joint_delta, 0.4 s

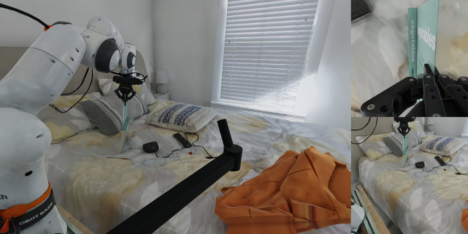R joints 3 44 32 -71 -14 109 -7, 654 342 288, -8 13 -99, -62 77 15, 4. Camera -113 -538 585, 79 52 -32, 55 -84 0

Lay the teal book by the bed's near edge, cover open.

R410344524325577522537496
